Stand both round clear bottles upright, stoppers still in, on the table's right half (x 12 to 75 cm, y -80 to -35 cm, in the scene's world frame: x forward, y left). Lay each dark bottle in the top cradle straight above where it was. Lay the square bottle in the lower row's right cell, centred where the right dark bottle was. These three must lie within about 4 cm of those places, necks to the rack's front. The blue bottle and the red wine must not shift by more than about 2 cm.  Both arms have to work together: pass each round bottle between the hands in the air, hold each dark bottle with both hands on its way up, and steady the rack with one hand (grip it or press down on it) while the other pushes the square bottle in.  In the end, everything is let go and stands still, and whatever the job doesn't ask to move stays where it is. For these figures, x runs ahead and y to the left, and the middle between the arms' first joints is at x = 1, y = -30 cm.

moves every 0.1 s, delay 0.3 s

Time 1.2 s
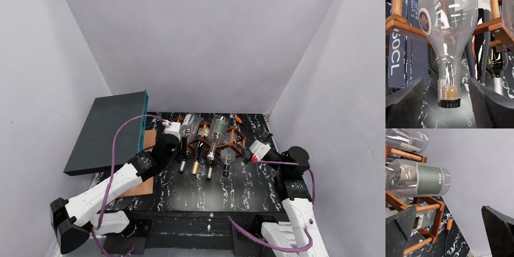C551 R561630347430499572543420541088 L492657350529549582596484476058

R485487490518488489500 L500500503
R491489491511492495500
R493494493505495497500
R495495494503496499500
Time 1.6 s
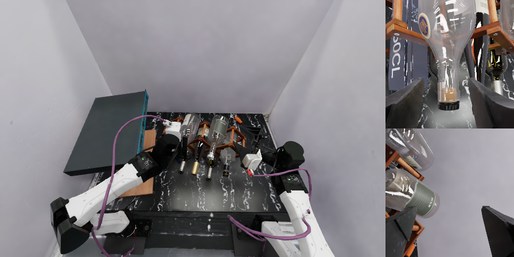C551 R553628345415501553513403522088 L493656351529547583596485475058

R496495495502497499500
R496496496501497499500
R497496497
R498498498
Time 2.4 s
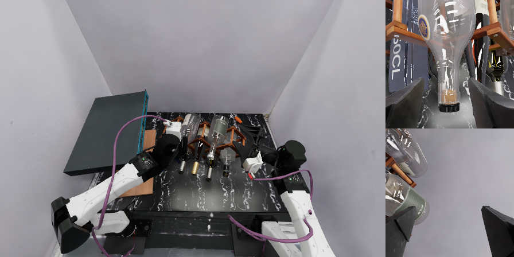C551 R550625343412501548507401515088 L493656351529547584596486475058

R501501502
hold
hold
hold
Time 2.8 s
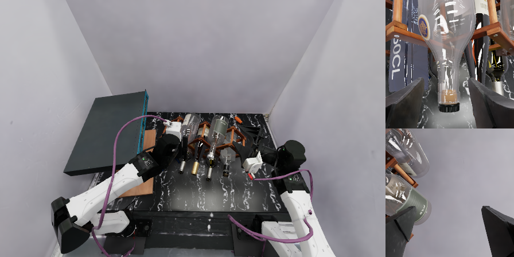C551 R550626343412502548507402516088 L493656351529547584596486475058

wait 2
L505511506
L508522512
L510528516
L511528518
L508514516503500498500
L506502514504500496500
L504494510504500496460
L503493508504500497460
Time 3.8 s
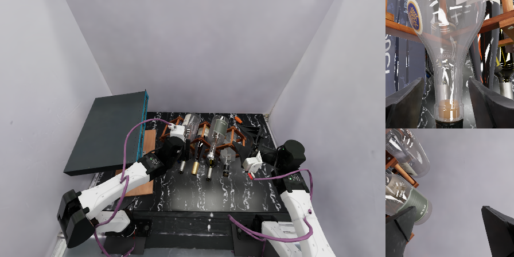C551 R550626343412502548507402517088 L495667354527551582596488475058

L502495506503500498467
L501496505502500499484
L500496505502500499484
L501496505502500499484
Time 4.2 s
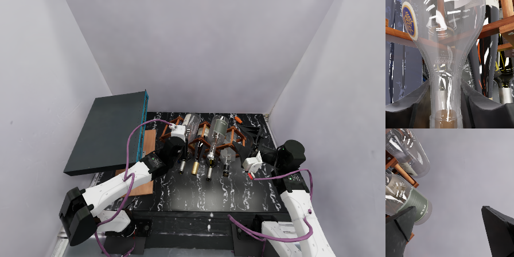C551 R550626343412502548507402517088 L496668355528549583596487475030

L501496504
L501495504
L503488503496497495490
L506480502491495491490
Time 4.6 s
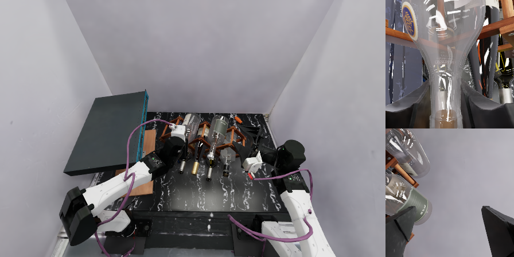C551 R550626343412502548507402517088 L497668356528549583596486475030

L511466501481491485490
L514455499473487479490
L514453497471484472490
L512457493472482467490
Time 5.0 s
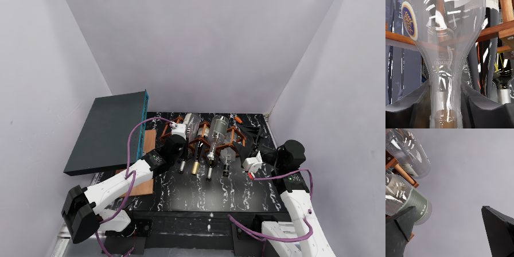C551 R550626343412502548507402517088 L498666357528552581596484477030

L508468489477480461490
L507473489480479458490
L506476492482477455490
L504474493483475453490
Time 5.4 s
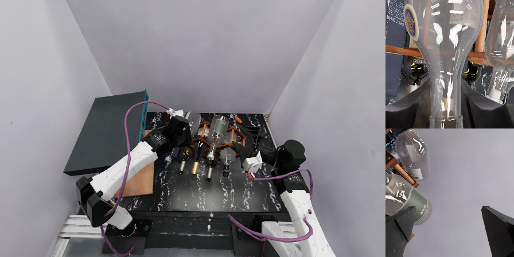C551 R550626343412502548507402517088 L502655360531564571591460496030

L502473494483474452490
L502471495483473451490
L501470497483473451490
L500470499483473452490
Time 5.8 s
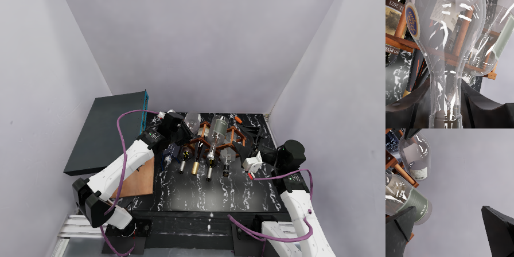C551 R550626343412502548507402517088 L506651361542561567568430521030

L499463499487478460490
L497456498491482467490
L495446495497488477490
L494435492503492484490
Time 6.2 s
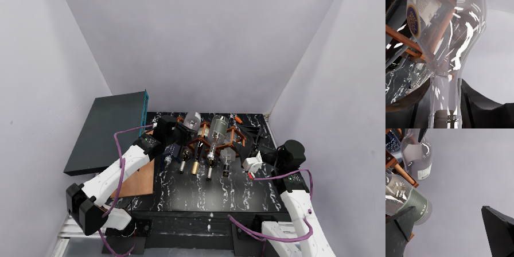C551 R550626343412502548507402517088 L508646362551551569529414542030

R497500500 L501427480511499488490
R494500500 L509421470519504489490
R485501502 L521422457528511488490
R476501503 L531418443535519486490
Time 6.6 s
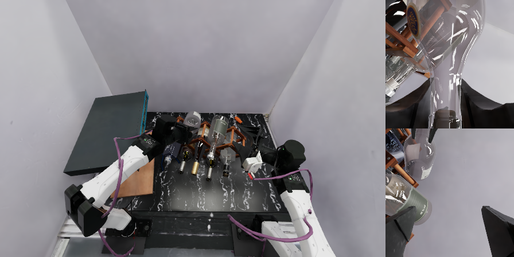C551 R550626343412502548507402517088 L508642362551550570510415552030

R481501504 L539426436538524483490
R491500506501504501500 L544433436538526480490
R501498506502505501500 L541438448535523479490
R502498505502504501500 L537439457532521478490
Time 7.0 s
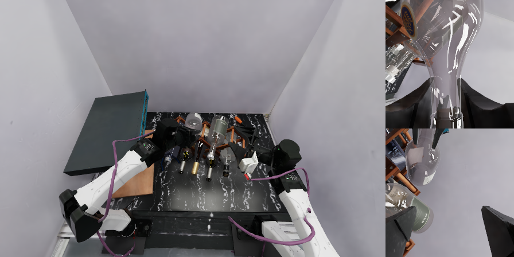C551 R545626343410502544507402518088 L513639353555545570515412544030

R502500503501503500500 L526432466527517479490
R501502502 L518430471523514480490
R501502502 L512430474519512481490
R501503502 L510432476518511482490
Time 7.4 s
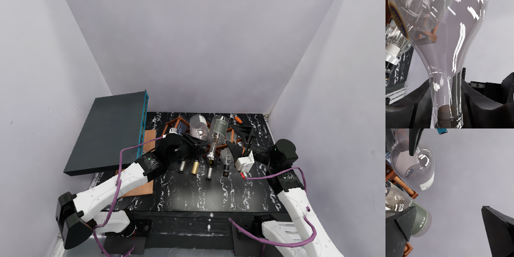C551 R543625344411501546507402516088 L522642343567532566518406527030

R500503501 L507435478517509483490
R500503500 L505437480517508484490
R500503500 L503439483516506484490
R500503500 L499443491515502485490
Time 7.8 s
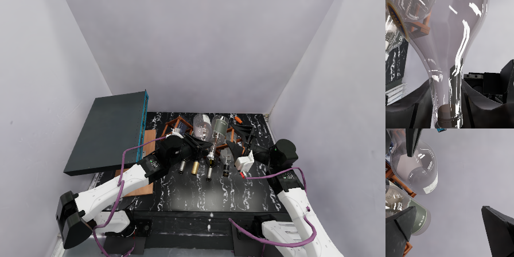C551 R544625344412501547508402516088 L524640341572528564516404523030

R500503499 L496450500513499487490
R500503499 L496461505511497490490
R500502499 L498473508508497492490
R500502500 L499480508505497494490
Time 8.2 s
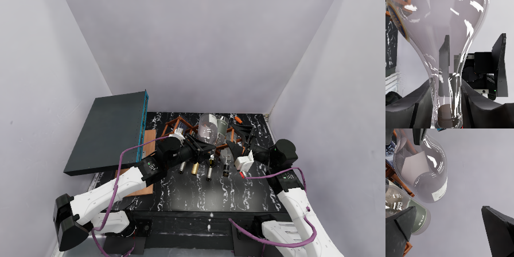C551 R544625344412501548508402516088 L527634334579521558513402518030

L499484507504497495490
L500488505503497497490
L500490505502498497490
L501493503
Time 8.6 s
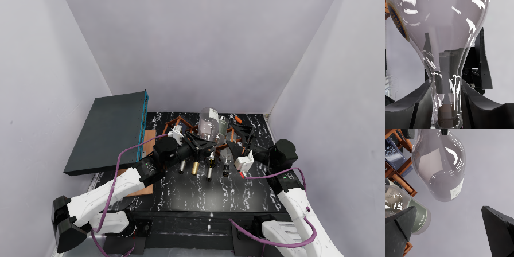C551 R544625344412501548508402516088 L526627334580511559506401510030

L502496502
L502498501
L502499501
L502499501
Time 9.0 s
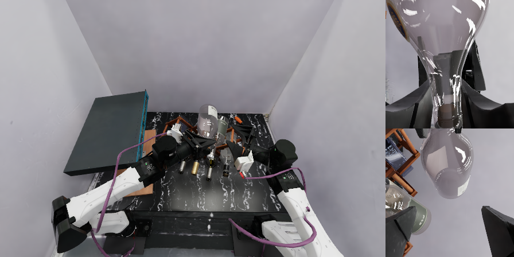C551 R544626344412501548508402516088 L526625335579509561504401509030

R489502504501492500500 L502499501
R478502508502484499500 L502499501
R471501515503478499500 L502498501
R468496517506473499500 L501497500
R470485513509475500500 L501496500
R471477504512477501500 L500495499
R472472496513483502500 L500495500
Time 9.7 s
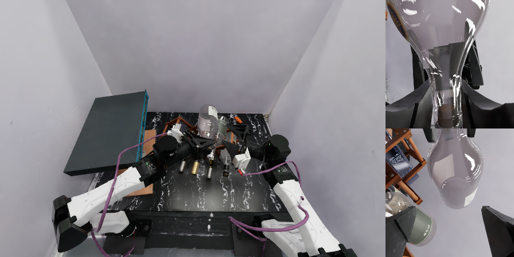C551 R539631349408504538505402521088 L526626335579510561505401509030

R472476494511488502500 L500495500
R476483495508493501500 L500495500
R479486498506496501500 L500495500
R481489499504497501500 L500495499
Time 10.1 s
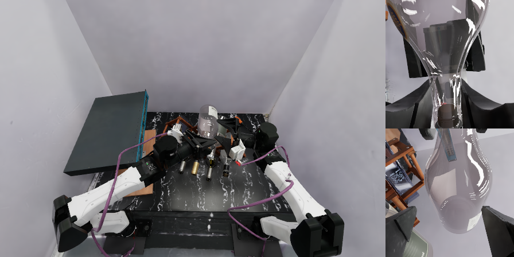C551 R531630354402503521501402518088 L526626335579510561505401510030

R483492502 L501495499
R488494502 L501495499
R492494503 L501495499
R494495501500500500482 L501495497
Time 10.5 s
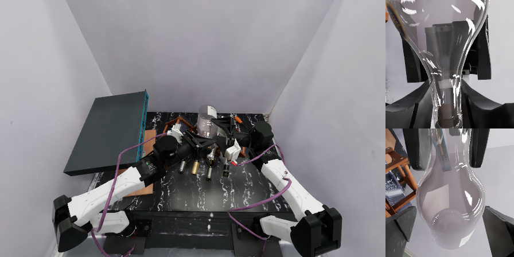C551 R525628353401501517501401513088 L526626336578510561505401510030

R495495501500499500482 L501495498
R495495500500499500483 L501495498
R495495500 L501495498
R495495500 L501495498
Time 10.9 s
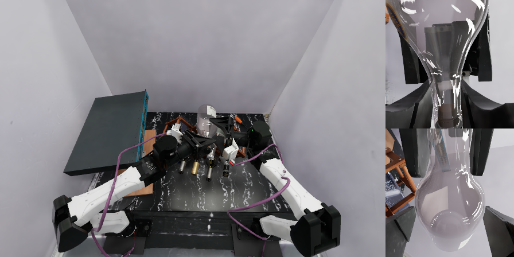C551 R524628354401501517501401512088 L526626336578510562505401510030

R496495499 L502495497
R497496498 L502495497
R498496498 L502496496
R499497498 L503496496
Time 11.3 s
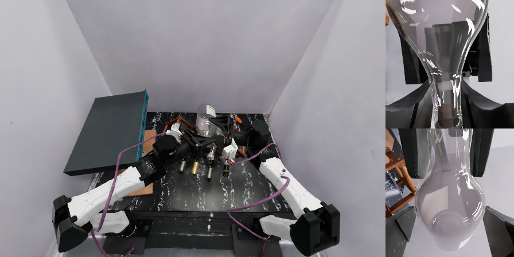C551 R523628354401501517501401512088 L525626337577510562504401510030

R499497498 L503496496
R499497498 L503496496
R499497498 L502496496
R499497498 L502496496
R499497498 L502496496
R499497498 L502496496
R499497498 L502496496
R499497498 L502496496
R499497498 L502496496501502499533
R499497498 L502496496501502499533
R499496498 L502498497500502499528
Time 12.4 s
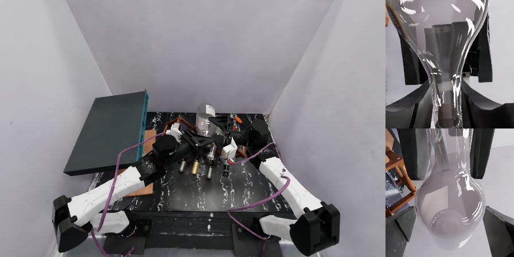C551 R523627355402502517501401512088 L525625337577509563504401510030

R503489500508500502490 L499508501496499502500
R505485501511501502490 L498508503496498502500
R505486501511501502490 L498508503496498502500
R504486501511501502490 L498509503496498502500
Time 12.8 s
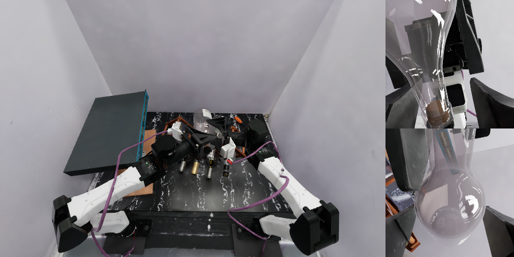C551 R521630354401504515500403523088 L526622335580504560502400505062

R504487501510501502490 L495509501496498502500
R503489500508500501490 L492509499496498502500
R506492501505502501490 L481510493496498504500
R508496502502504501490 L472513489497498505500
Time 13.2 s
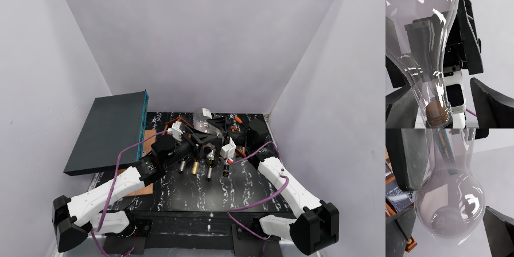C551 R521630354401503515500402520088 L526622335580504560501400504063

R526496509497514501490 L466527501502498516500
R544496516492525502490 L465541516508498526500
R563496523487536503490 L484567536514498541500
R574497528483544505490 L504593545517498553500
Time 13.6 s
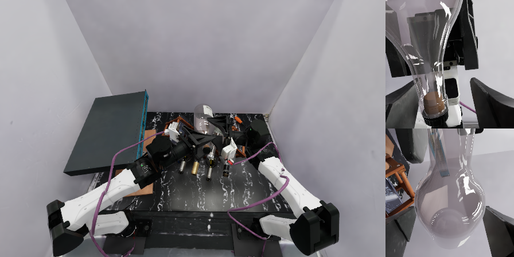C551 R521627353401500514501401512088 L523620333580503560500400505063

R577496529480547506490 L524614542516499559500
R578497529480548508490 L530629540514499561500
R577507529478545512490 L523626535512498556495
R576512530477543516490 L514612534513497550495
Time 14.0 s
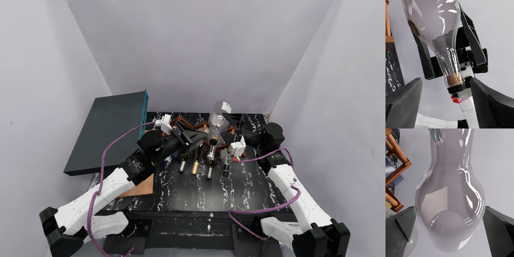C551 R539623358410499543507401514087 L517622339577505563521404483063

R572522530478538524490 L502584528510496539500
R568530528479535530490 L495561522507495529500
R563538527481532536490 L491542514503496520500
R561543529482531539490 L490533510501496515500
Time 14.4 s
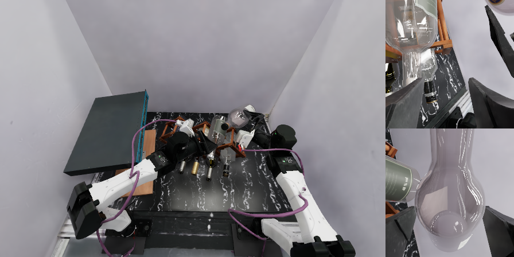C551 R558625365432504573520405524087 L528647346573526563554422470058

R559540531484530540490 L491534507498496513500
R559534531487531540490 L491538506496496513500
R557529530490531539490 L491539504495497513500
R555527529492530539490 L491539504494497513500
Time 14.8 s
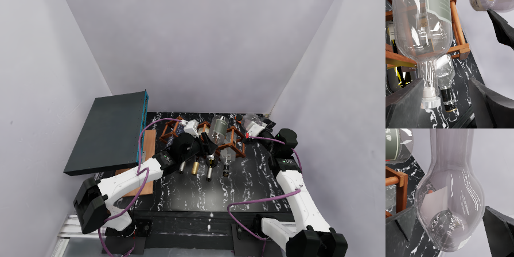C551 R581642373461511591556424533087 L529653351568528567565433463058

R547526529497528536490 L492538503494497512500
R540526530501527534490 L492534501494498510500
R532523531505526531490 L493526499495499508500
R527520531509525530490 L494517498496499505500
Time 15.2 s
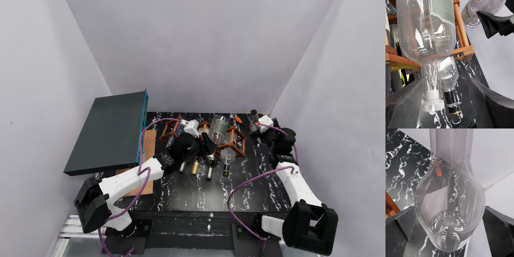C551 R596656380482519597582448525087 L529654352567529569566435462058

R527519531510525529490 L495512498497500503500
R527519531511525528490 L497508498
R524512526511523525490 L499504499
R521503523512520521490
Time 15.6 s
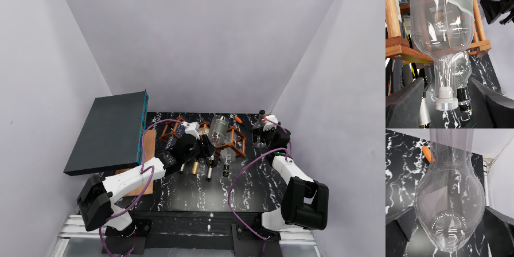C551 R608673389503524597596474503087 L528661352563537568572440466058

R514485518513515515490 L501497500
R509474515514510511490 L502497500
R505473511512507509490 L502497500
R503473511511505507490 L502497500
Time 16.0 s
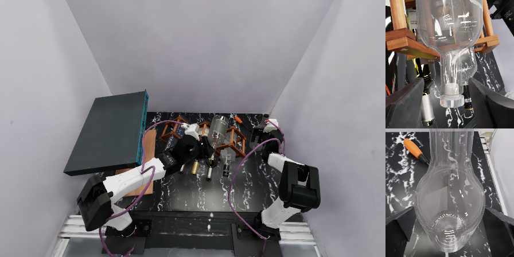C551 R614686394517527595598490485087 L527663351562539568573441467058

R503473510511505507490 L501497500
R503473510511504506490 L501497500
R502475510510504505490 L501497500
R501480508508503504490 L501497500
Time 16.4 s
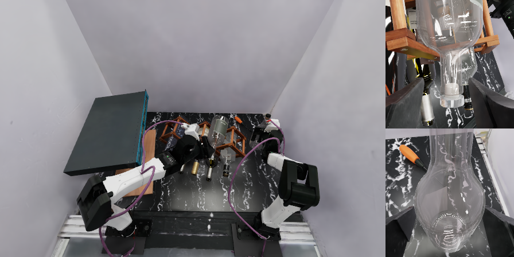C551 R616686395520525595598494481087 L527663351562539568573441467058

R500488504505502503490 L501497500
R500497501 L501497500
R499504498 L501497500
R499506498 L501497500
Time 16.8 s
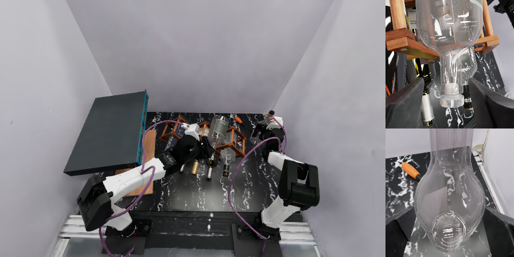C551 R617679398523517596597499477087 L527663351562539568573441467058

R498505498 L500498500
R499505498
R499505498
R499505498
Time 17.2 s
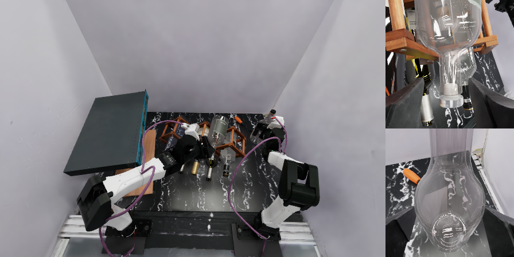C551 R617678398524516596597501476087 L527663351563539568573440466058

R500505498
R499505498
R499510498 L510506505
R499516498 L520512510
R500521498 L526518514
R500525498 L527519516
R499525498 L522507511
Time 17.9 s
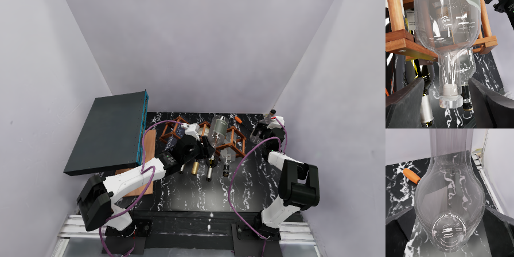C551 R617678398524516596597501476087 L528663352563538568573440466058

R499520498 L517495508503499497500
R499512496505499498490 L512488506503499497460
R498506493509499498490 L510486506503498497460
R498506491509499498490 L507489505503498498467
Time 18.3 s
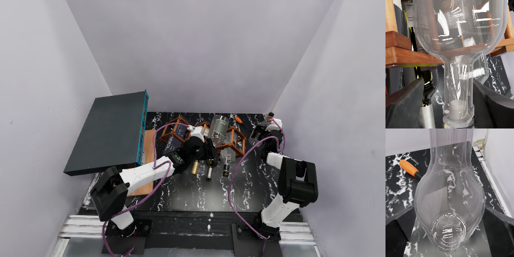C551 R617685398524520595597501476087 L533673355562542566574441468058

R498506492508499498490 L503495506501498500483
R498505495505499498514 L503491505497498495484
R498505497503499499500 L504486504492497491484
R498505497 L505477503483497482490
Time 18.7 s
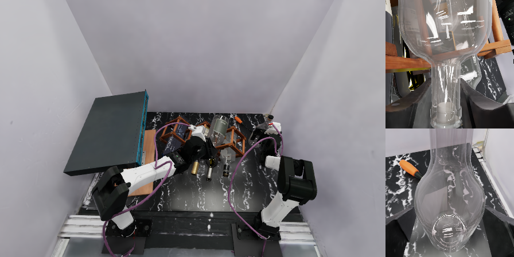C551 R617687396524513596597501476087 L535670355564539566572439466031

R498510496 L506469500475498474490
R498525490491500501500 L505465501470497467490
R497535485487500502500 L505463500468496463490
R495534472486500502500 L504463502468493460490
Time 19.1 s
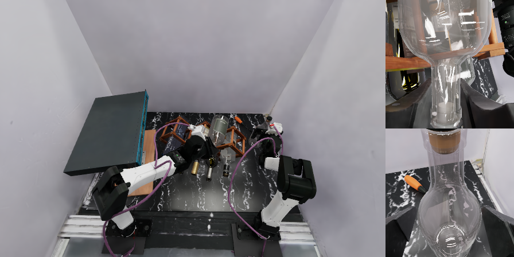C551 R617680397523499597597501477088 L536668354566540564568432472030

R492531459486500502500 L503463503469491458490
R486518447489497499500 L501463503472491460490
R482507441492495495500 L499462502476491462490
R472492441497486483500 L496455497485493470490
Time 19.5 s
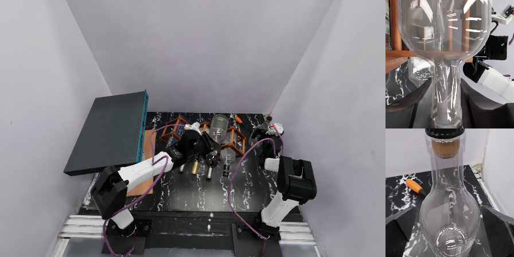C551 R616679395523498597597501477088 L539661354576535555544410497030

R462482443501477473500 L493447492494495478490
R453473447504470463500 L489438479502501484490
R449471449505466458500 L487429467508505487490
R443475452505464455500 L484426457512511488490
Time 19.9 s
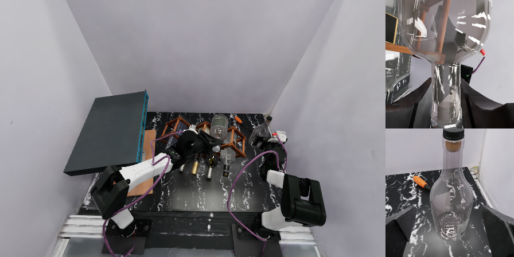C551 R610670378519490598598494481088 L540655355580524555516403519030

R438484455503463454500 L485424450514516488490
R433501461499463454500 L490429457516516487490
R431510466497463455500 L495433465517515486490
R428517474497463456500 L498434476518511485490
